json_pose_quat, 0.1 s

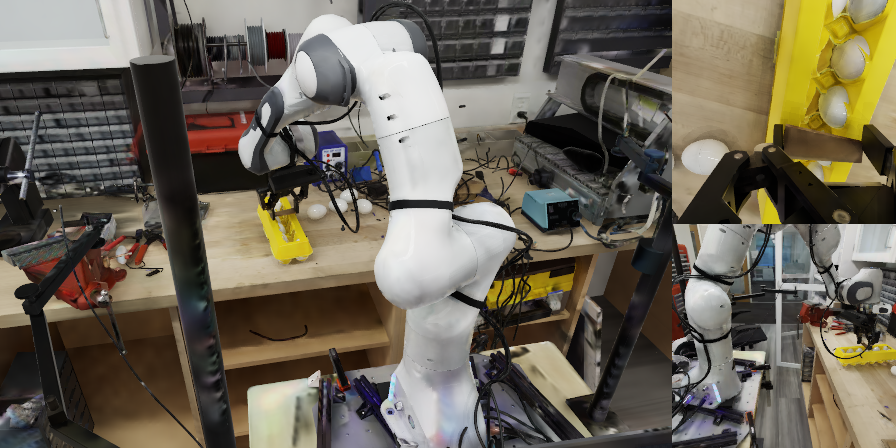R 620 193 94, 15 -2 -99, -26 96 -6, 65. Camera -585 289 772, 84 -17 -51, -20 -98 0
{"arm": {"position": [0.620, 0.193, 0.094], "rotation": [0.073, -0.132, 0.988, -0.018], "gripper": 0.065}}

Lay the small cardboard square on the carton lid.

{"arm": {"position": [0.620, 0.193, 0.081], "rotation": [0.074, -0.133, 0.988, -0.019], "gripper": 0.025}}
